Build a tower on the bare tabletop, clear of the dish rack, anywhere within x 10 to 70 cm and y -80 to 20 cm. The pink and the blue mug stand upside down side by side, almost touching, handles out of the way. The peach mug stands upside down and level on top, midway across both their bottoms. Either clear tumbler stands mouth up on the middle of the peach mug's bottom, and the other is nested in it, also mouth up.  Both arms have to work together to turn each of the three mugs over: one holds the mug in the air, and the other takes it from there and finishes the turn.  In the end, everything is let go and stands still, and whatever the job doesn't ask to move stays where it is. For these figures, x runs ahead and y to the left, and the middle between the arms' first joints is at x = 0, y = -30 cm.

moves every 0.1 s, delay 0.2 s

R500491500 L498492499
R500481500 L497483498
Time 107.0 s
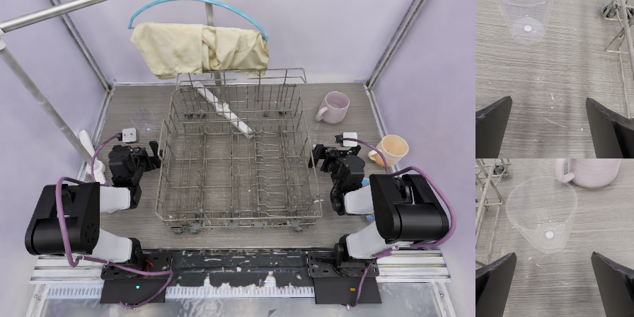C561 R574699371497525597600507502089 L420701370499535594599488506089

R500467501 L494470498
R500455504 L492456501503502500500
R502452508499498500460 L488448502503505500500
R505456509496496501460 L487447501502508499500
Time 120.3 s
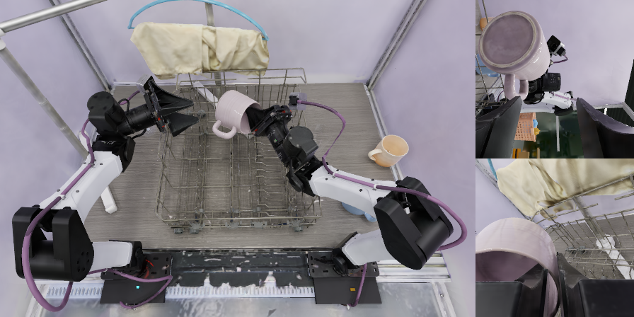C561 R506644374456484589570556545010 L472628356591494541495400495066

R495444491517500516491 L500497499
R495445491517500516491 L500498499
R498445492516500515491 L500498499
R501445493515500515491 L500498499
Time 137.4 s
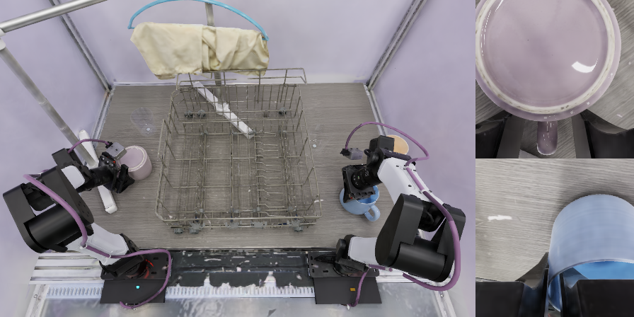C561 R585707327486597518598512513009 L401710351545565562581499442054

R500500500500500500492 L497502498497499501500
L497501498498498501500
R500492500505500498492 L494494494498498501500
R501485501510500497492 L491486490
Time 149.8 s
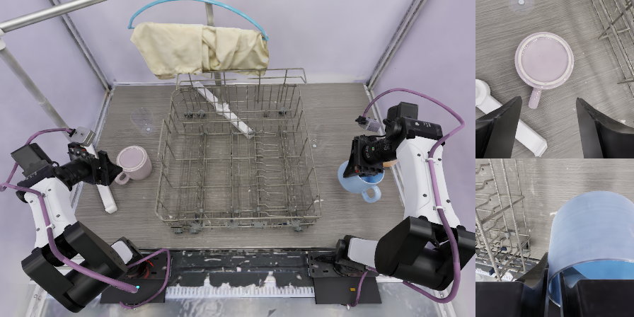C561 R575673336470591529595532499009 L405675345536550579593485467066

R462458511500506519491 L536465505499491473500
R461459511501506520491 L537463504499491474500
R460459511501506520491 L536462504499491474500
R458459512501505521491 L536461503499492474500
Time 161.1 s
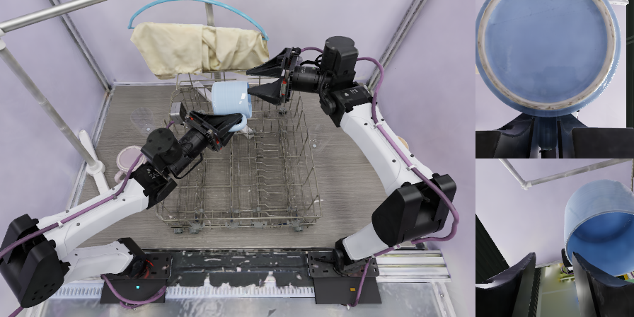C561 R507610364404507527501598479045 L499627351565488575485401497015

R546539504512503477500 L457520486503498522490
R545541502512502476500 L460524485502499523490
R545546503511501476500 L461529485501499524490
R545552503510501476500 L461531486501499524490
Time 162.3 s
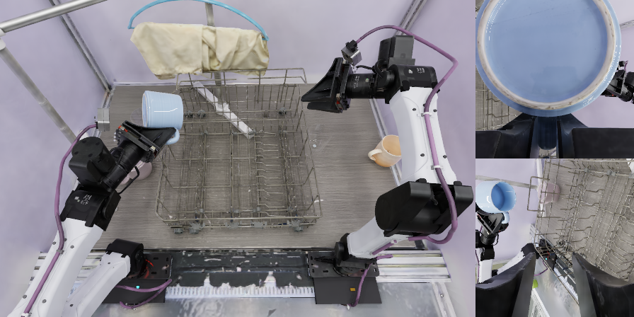C561 R543631366418542539552582524045 L455637348542509590544411488015

R550547493505491472500 L465530484497496524490
R551546492504490472500 L466531483496497524490
R552545492503489473500 L468531481496498525490
R553544491501488473500 L470533480494500525490
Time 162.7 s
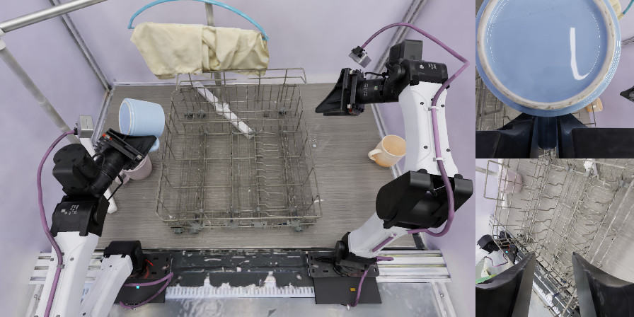C561 R557642366427556539569562539045 L440644345527517595567426495015

R553543490500488473500 L473535478493501525490
R553541489499487473500 L477539477491504525490
R553540487498486474500 L481542476489506525490
R554539487498485474500 L486547475487510524490
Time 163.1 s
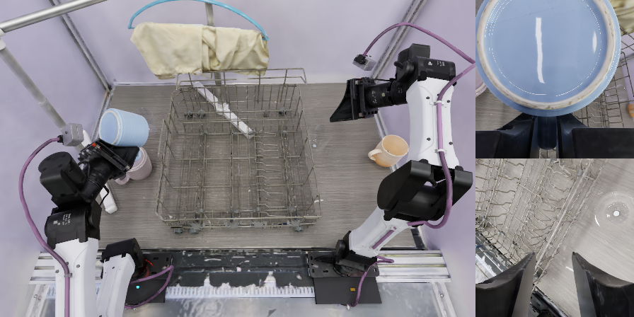C561 R568650367436567537575544549045 L428650342515525596582443502015

R554539487497485474500 L490552475486512522490
R554538486495485474500 L496555475485516520490
R554538485494484475500 L501556475484519519490
R555538484493484475500 L508555477484523517490
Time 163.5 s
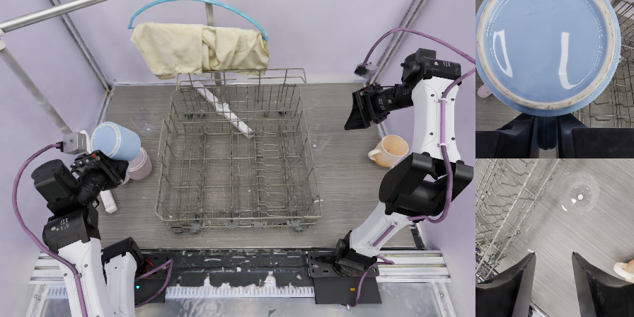C561 R583659367450580534575520563045 L418662335508539592595469505015

R556537483492484475500 L511554479485525515490
R556536483492484475500 L513554480486526513490
R556537483491484476500 L514554480485526511490
R557540483490484476500 L516552480486527509490
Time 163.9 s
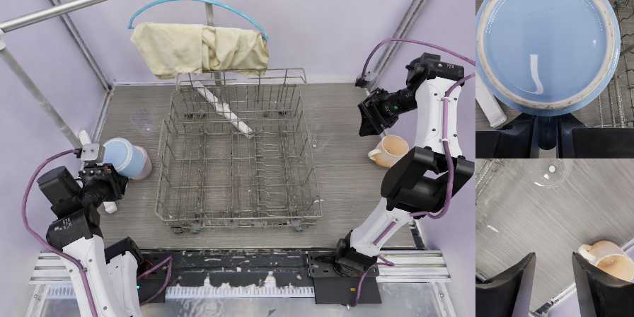C561 R596666367465589530567502574045 L416675330512552584599492491015

R557541483488483476500 L517549481487527507490
R557540482488483476500 L518535484491521502490
R557538483488483477500 L519522487494515497490
R543531482488488483500 L519511490497510494490
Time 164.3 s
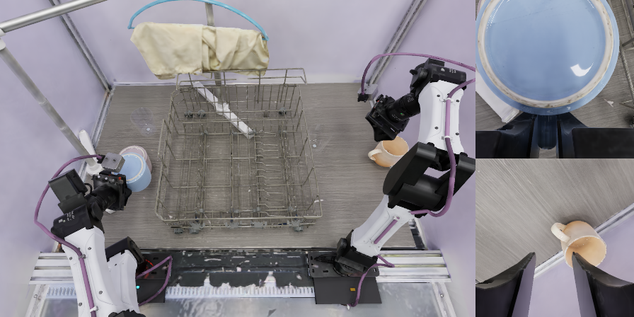C561 R608672367478594526556490582045 L415687327517564575597504474015

R541529482489489484500 L520507491498507492490
R537528482488489486500 L520507491497506490490
R536529480488490486500 L520507491497505489490
R530525480488493489500 L520507491497504489490
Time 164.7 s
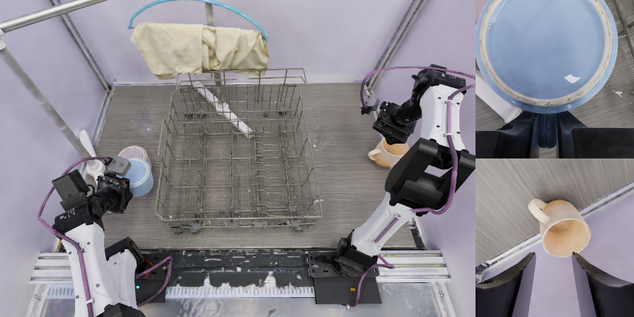C561 R619677367492597523542483589045 L414690326519567572594508468015

R526524480488494491500 L517506492497503490490
R523522480489495492500 L513503495498502493490
R522523479489496493500 L508499498500501495490
R521524477488497494500 L504498500
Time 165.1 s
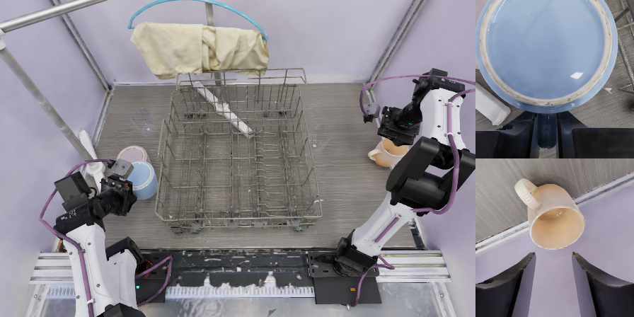C561 R626679368501598522531479593045 L418692324526567569593501464015

R520522478488497495500 L502499501
R518521479489498495500
R518523478488498495500
R516524477488498496500
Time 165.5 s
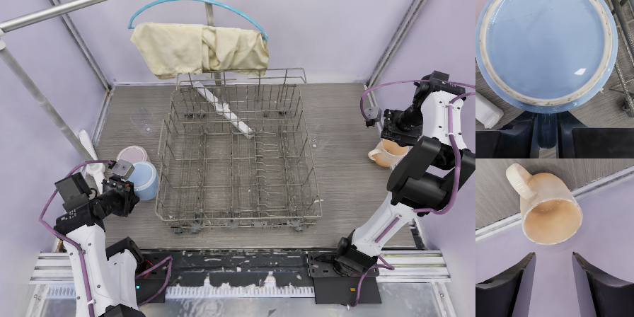C561 R630681368505597522525478594045 L420692324529566569593498463015

R514522477488499497500 L498500501
R511521477488501498500 L498500501
R509520477488502499500 L498500501
R507520477488502500500 L498500501
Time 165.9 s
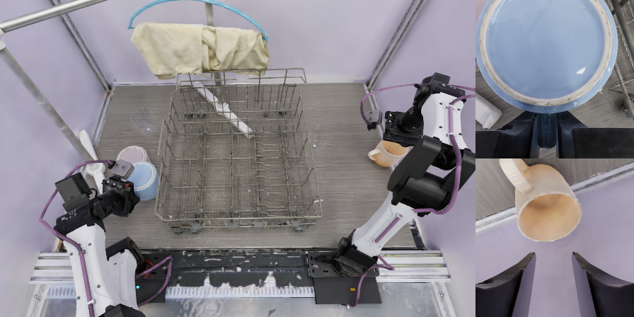C561 R632682368508597522522477595045 L420692324529566569593497464015

R507520477488502500500
R507519477489502500500
R505517478490502501500
R502512482492501501500
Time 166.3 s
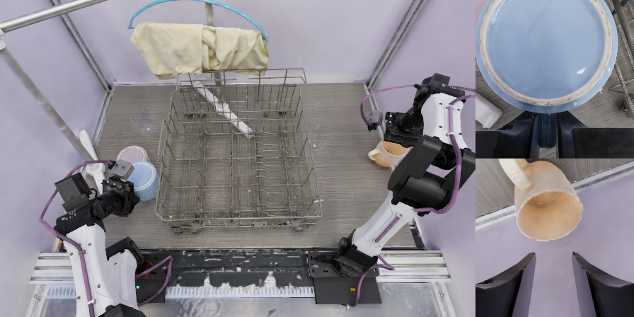C561 R633683367509598520522479595045 L420692324528566569593497464015

R500504490495500501500
R498501495
R498500498
hold
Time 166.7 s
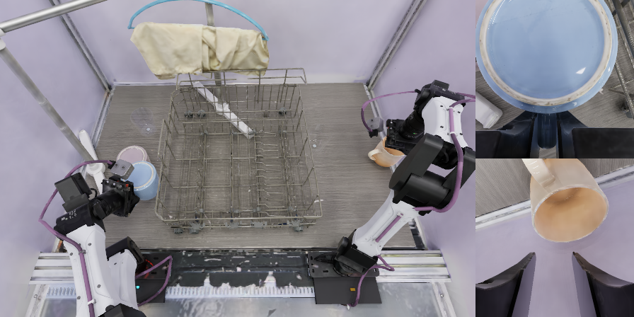C561 R635687363509599512523486596045 L420692324528566569593498464015

R499499502
R499499502
R499499502
R500498502
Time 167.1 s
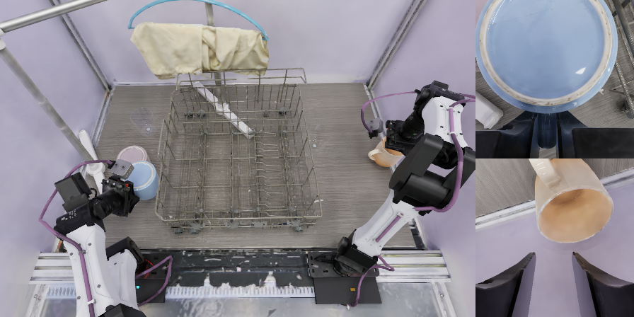C561 R635687362508599511523487597045 L420692324528566570593498464015

R500499502
R500499502
R500499502
R500499502
R500506497499498500500 L499506500501500501490
R500513493497495501500 L499512501503500501490
R499524491495494502500 L499520502504500501490
R500532490492495504500 L499522504506501501490
R501536494492497504500 L498520507508502502490
R502535497492498504500 L498516510510502502490
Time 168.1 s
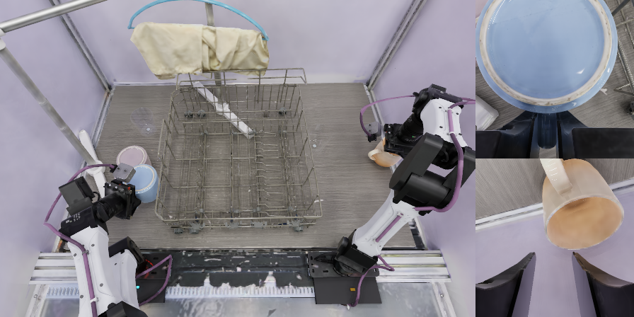C561 R634690360506600508519491598045 L419697323527566570594497465015

R501527498494499503500 L499508511510503502490
R501521498496499503500 L499503512510503503490
R501517498497500502500 L499500512510503503490
R501515498497500502500 L499500511509503503490
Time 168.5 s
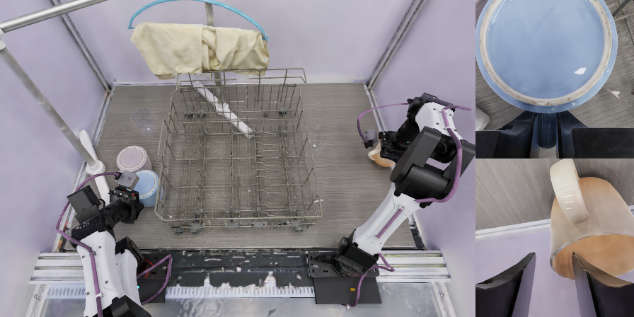C561 R634701359502600499517501598045 L419706324526564572594500466015

R501513498 L501499508507503502490
R501508498 L501499507507503502490
R502504499 L501500507507503502490
R502502499 L501501506506503501490
